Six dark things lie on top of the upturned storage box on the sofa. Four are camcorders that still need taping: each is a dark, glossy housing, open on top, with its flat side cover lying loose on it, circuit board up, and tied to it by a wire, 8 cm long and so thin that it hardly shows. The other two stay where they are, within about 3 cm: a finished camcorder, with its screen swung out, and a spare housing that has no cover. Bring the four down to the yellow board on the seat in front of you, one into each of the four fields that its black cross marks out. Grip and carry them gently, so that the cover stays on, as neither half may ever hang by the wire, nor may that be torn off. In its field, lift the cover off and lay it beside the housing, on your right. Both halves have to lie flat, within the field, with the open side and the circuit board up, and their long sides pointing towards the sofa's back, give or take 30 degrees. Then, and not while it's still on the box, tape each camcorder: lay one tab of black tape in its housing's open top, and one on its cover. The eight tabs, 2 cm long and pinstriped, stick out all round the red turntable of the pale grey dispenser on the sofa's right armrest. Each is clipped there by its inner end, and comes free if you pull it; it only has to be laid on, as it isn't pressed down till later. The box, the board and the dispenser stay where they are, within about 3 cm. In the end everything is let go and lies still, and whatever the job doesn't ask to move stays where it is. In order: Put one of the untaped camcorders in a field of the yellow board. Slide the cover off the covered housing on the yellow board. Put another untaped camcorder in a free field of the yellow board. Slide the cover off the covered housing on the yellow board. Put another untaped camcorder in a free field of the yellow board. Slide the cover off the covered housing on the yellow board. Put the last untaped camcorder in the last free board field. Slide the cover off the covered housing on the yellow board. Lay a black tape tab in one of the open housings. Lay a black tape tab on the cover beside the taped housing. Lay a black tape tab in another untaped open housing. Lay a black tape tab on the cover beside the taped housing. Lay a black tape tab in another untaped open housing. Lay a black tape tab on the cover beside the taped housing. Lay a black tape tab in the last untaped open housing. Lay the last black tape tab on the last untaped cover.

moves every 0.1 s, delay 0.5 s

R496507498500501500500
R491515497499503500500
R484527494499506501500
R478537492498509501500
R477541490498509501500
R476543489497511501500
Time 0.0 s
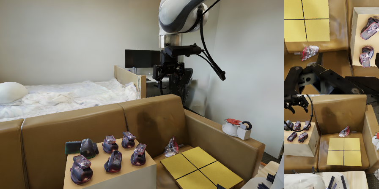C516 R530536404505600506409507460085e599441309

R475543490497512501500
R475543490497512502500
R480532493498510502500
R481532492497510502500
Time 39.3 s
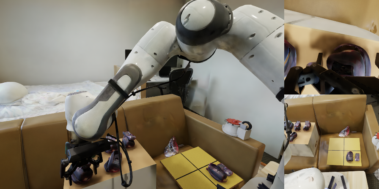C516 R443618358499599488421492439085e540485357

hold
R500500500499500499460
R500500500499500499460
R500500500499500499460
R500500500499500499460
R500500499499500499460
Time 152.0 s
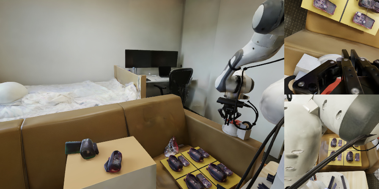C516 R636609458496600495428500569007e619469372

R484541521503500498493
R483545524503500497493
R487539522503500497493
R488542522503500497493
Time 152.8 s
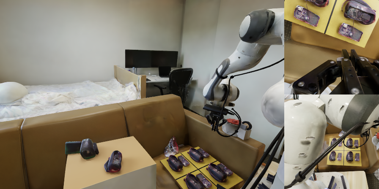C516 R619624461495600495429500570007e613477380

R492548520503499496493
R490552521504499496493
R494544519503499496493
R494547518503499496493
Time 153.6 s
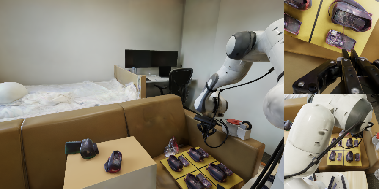C516 R609644465496600497429500570007e609492390

R502538513503499496493
R504533513503499496493
R504530512503499497493
R505527511503499497493
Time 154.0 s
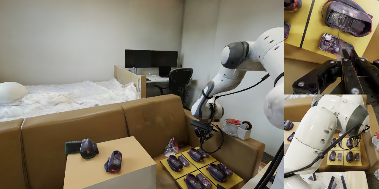C516 R606654467497600497429500570007e607501393

R505522510503499497493
R505521509503499497493
R505521508503499497493
R505522508503499497493
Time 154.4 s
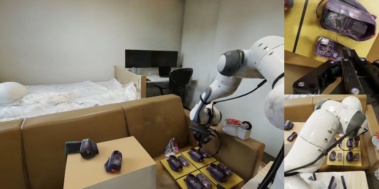C516 R606661468497600497429500570007e606508395

R505522507503499497493
R504520507503499497493
R504517507503499497493
R504514507502499497493
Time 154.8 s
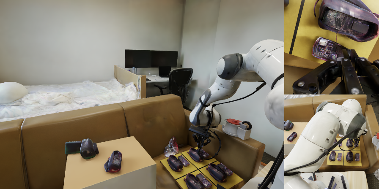C516 R606664469497600497429500571007e606511395

R504513507502499497493
R504512507502499497493
R504512505502499497493
R502509504
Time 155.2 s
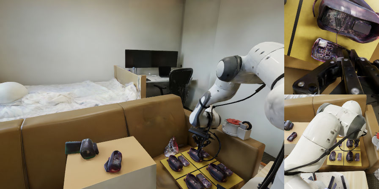C516 R606666469497600498429500571007e606513395

R501505502
hold
R501498501
hold
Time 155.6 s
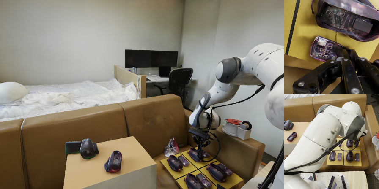C516 R607668470499600499429500570007e606515396

hold
R500499498
R500499498
R500499498
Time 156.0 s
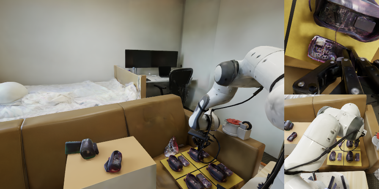C516 R607670471500600500429500570007e605517396

R500499498
R500499498
R500499498
R500499498
R500499498
R500499498
R500499498
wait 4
R499498500
R499498500500500501518
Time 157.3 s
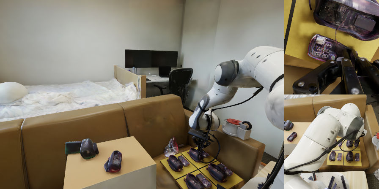C516 R607670471500600500429500570007e605517396

R499498500500500501518
R499498500500500501517
R499498500500499500509
R499490500
R499481499
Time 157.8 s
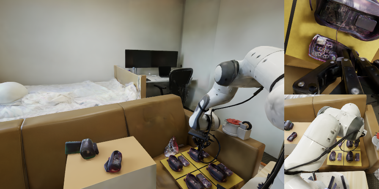C516 R607670470500600500429500570012e605517396

R501461499
R503444499499501500500
R507429497
R510420494498503501500
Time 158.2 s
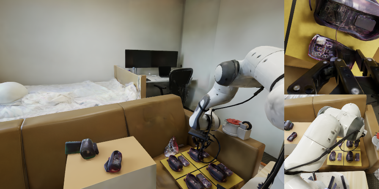C516 R607669471500600500429500570025e606515396

R514417491497504501500
R517417490496505501500
R522421490496506502500
R524424491496506502500
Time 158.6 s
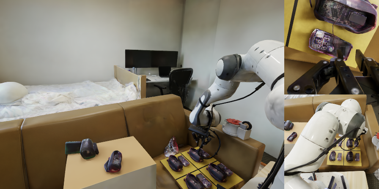C516 R608658473500600502429499570025e606506394

R530428493496507503500
R534432495497506503500
R541438498497506503500
R546443501498505503500
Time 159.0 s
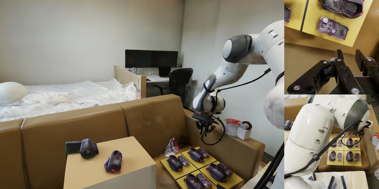C516 R614633474501600501431500573025e608489388

R545456503498505504500
R542467506498504504500
R539475509498504503500
R526485510499502503500
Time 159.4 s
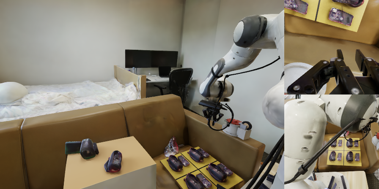C516 R626612473501600499436501577025e612477380

R526489512499502503500
R530490513499502503500
R537490515499503503500
R531494515499502503500
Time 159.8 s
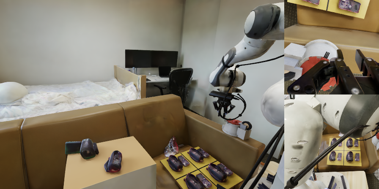C516 R643599472500600498441502580025e617471375

R533498517499502503500
R535502518499502503500
R540504519499502503500
R531505518499501503500
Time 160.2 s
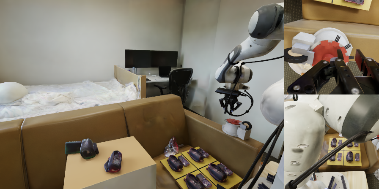C516 R651595473500600497442502582025e620472375

R531514519500501504500
R531521519500502504500
R522520518500501503500e509535519
R514528517
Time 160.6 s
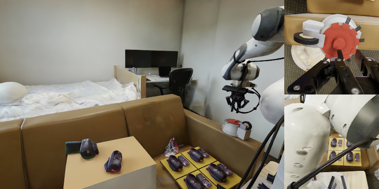C516 R663592473499600497445503583025e624474375

R506532516
R501534515500500502500
R501531515
R501527516
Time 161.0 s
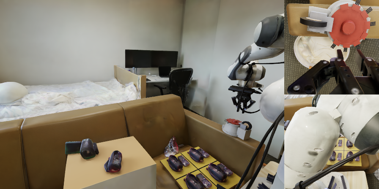C516 R673595474498600496447502585025e628479377

R501523517
R500519517
R500516516
R500515516
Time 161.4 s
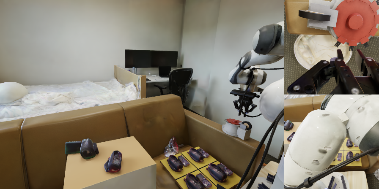C516 R675603474497600495447503585025e630485380

R499515515
R499515515
R499516515
R499513515
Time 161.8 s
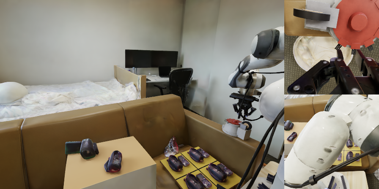C516 R675608474497600494447503585025e630488381

R499512514
R498511513
R498511513
R498511513
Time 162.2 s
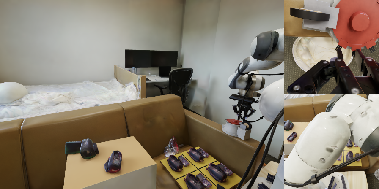C516 R675610475497600495448503585025e631489382

R498510512
R498507509
R500502507
R502497504
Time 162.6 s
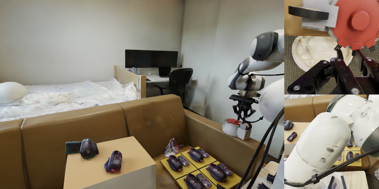C516 R675610475497600495448503585025e631491383

R503494501
R503494499
R501496497
R499497496
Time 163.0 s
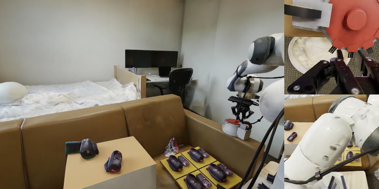C516 R674614478496600496447501585025e630494384

R498498496
R498498496
R498498496
R498498496
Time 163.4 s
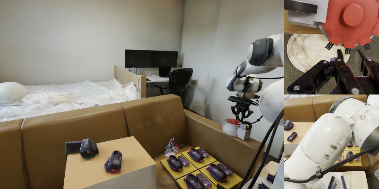C516 R675613479497600497447501585025e630494385

R498498496
R498498496
R497498496
R497498497
R497499498
R498499499
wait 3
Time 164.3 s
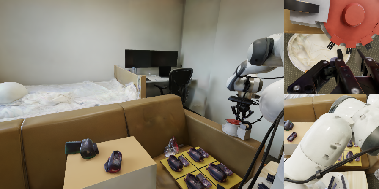C516 R675613478497600496447501585025e630494384

hold
R501501501500500500475
R501500501500500500475
R501500501500500500478
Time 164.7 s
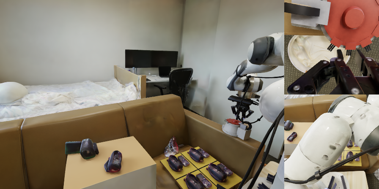C516 R675613478496600496447501585025e630493384

R501500501500500500487
R501500501500500500493
R500500501500500500493
R507500505500500500493
R513500509
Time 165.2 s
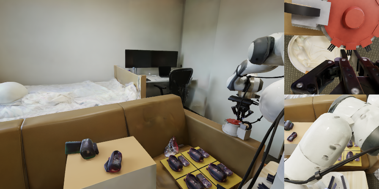C516 R675613478496600496447501585007e630493384

R514487510
R514477511
R509465510
R504455507
R492457494
R481464482
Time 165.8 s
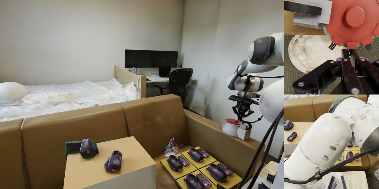C516 R676611478496600496447501585007e631493384

R481479480
R474491472
R471498467
R467501463
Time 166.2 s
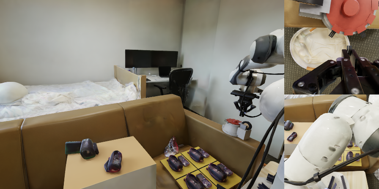C516 R678600480496600497447501585007e631490382

R473501470502501497493
R472499468502502497493
R471498467502502497493
R468498463502503497493
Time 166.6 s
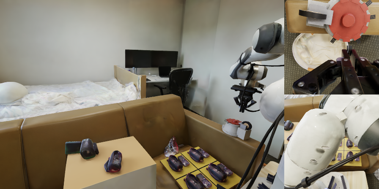C516 R672594474494600495446501584007e628481378

R475497470502503497493
R474498470503503496493
R474499469503502496493
R471500466503502496493
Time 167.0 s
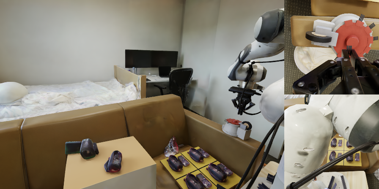C516 R662595464494600495445501584007e624471373

R477500472503502496493
R477501472503502496493
R476502471503503496493
R473505468503503496493
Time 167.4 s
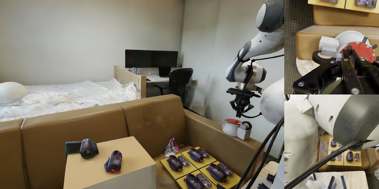C516 R655595457494600495445501584007e620465368

R479503475503502496493
R479506476503502496493
R479508476503502497493
R476512473503502497493
